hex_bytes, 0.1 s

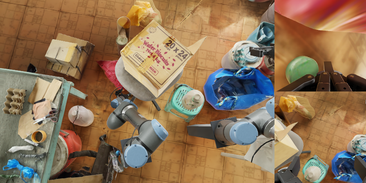R 534 859 334, -9 87 48, 98 0 19, 87. L -66 2081 311, 45 79 42, 65 -61 46, 0. Camera 2105, 0 99 16, 100 0 0

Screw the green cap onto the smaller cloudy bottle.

8008008008008008000148037D47E18407F47F9FFF
